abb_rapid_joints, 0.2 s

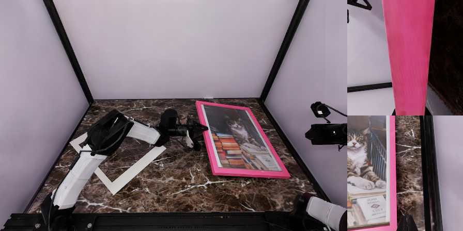R joints -29 54 55 -56 -21 -27, 235 -481 203, 63 1 -77, 0 -100 -1, 0. L joints -46 142 91 44 40 97, 364 -128 97, 7 -99 -10, 2 10 -99, 20. Camera -177 16 671, 75 1 -66, 0 -100 -1
T_ROB_R: MoveAbsJ [-29.2,54.3,54.6,-56.5,-20.6,-27.2], vmax, fine, tool0;
T_ROB_R: g_MoveTo 0.0;
T_ROB_L: MoveAbsJ [-45.6,142.4,90.7,44.0,40.1,97.1], vmax, fine, tool0;
T_ROB_L: g_MoveTo 20.5;

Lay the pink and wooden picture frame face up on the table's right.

T_ROB_L: MoveAbsJ [-45.5,143.1,90.5,38.2,39.3,99.8], vmax, fine, tool0;
T_ROB_L: g_MoveTo 32.2;
